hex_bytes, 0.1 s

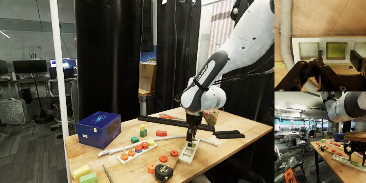R 272 451 673, 0 100 1, -54 1 -84, 50. Camera 482, -1 25 97, 100 2 0

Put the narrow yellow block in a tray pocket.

7548107A27FE7FD828680
